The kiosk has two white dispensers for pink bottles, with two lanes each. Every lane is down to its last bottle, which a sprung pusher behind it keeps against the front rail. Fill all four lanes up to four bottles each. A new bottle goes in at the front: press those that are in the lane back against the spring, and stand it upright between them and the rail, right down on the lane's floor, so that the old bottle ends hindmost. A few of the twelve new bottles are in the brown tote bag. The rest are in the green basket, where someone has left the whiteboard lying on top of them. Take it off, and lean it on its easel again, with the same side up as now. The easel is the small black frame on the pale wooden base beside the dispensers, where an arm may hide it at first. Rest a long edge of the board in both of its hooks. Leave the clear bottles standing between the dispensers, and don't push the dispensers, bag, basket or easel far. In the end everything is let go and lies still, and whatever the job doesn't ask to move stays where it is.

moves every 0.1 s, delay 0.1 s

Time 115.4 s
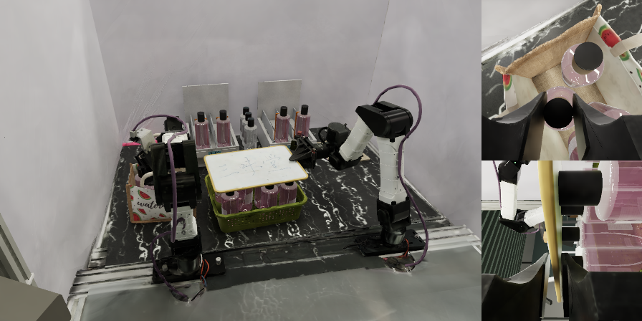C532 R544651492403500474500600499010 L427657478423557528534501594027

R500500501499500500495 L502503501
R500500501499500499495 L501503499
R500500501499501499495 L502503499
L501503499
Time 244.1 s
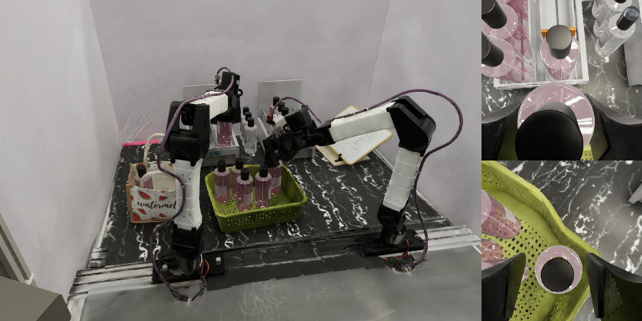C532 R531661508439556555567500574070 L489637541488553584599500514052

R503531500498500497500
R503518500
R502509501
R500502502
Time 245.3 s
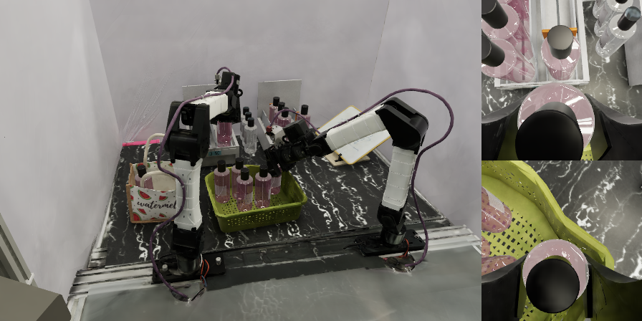C532 R531670507440558554567499575052 L489637541488553584599500514052

R500502500
R500502500 L500504503
R501502500 L500507507
R501491500 L500513513498500500490
R501479500 L500519520
R501464500 L499517522498499500490
R500450500 L500506523
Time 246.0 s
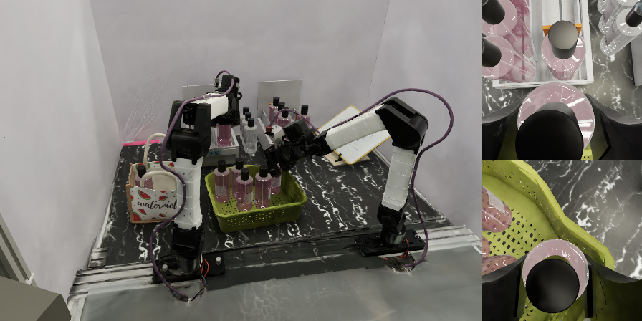C532 R532670507440560553566499575052 L488643543486556582599502516052

R498436501 L500492523504500498490
R496435503504501506490 L501484518505500498490
R495427502505501508490 L501485518505500498490
R496423499505502508490 L501490519504500498490
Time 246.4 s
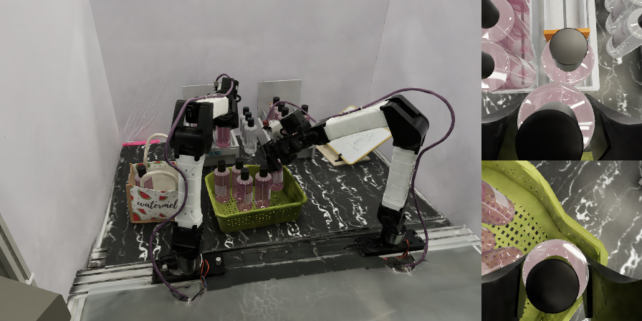C532 R532664507444566550566498575052 L486646546484558580598503517052

R495418498504503507490 L500491523504500498490
R496428499505503508490 L500491521505500498490
R498430494505507507490 L499495524505500498490
R500433488504511506490 L498499526505500498490
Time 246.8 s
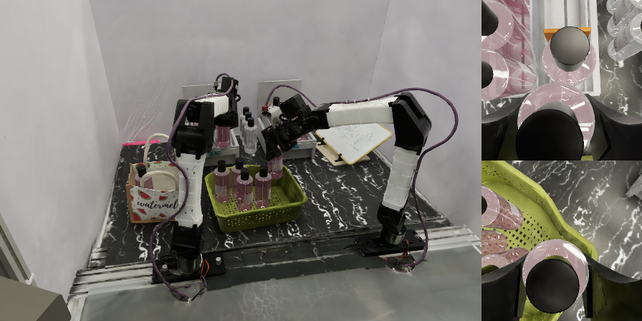C532 R531652507444566551566499575052 L486647549483559579598503518052

R501436490504517505490 L498502532506500498490
R502437496505521507490 L497504536506499498490
R510451515506525508490 L498501539506500498490
R518464529507527508490 L499496541507500498490
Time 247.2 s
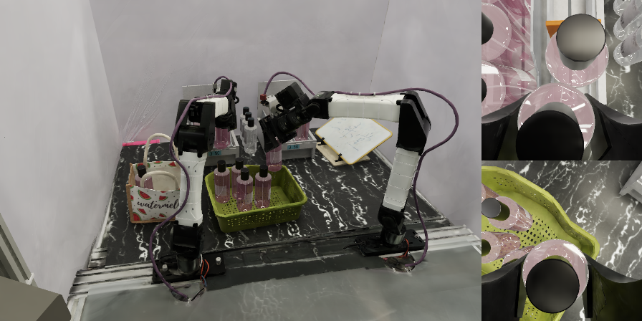C532 R529640503449566556573498568052 L484651554481560578598504520052

R521474542508526508490 L501494538507501498490
R521476549510523508490 L503496533507501498490
R521473555512522510490 L503498531506501498490
R512468542512516511490 L503498529507501498490
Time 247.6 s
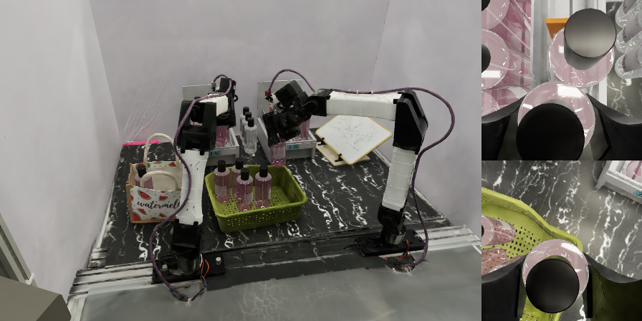C532 R535642512462566565584496553052 L483652560481560578598504521052

R509467541512515511490 L502501529507501498490
R509467543512515510490 L501504527507501498490
R511468550512517510490 L500504525507501498490
R509465544512515510490 L500503523506501499490
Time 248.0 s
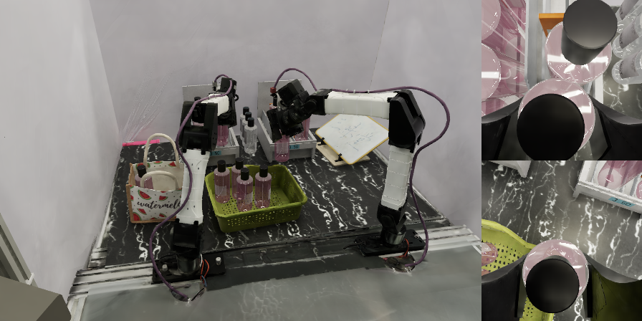C532 R540643522470564571590494543052 L484652563481559578598503521052

R511460546513515511490 L500506520506501499490
R510457543513515511490 L501509517505501499490
R509456545513515511490 L501510514505501499490
R507458539512513510490 L501511510504502499490
